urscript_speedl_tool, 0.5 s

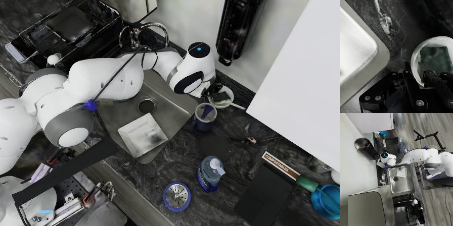R 152 891 550, 21 97 10, 96 -22 17, 21. Camera 955, -2 88 47, 100 2 0

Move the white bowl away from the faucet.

speedl(in_tool([0.000, 0.000, 0.029, 0.00, 0.00, 0.00]), a=5)
rq_move(199)
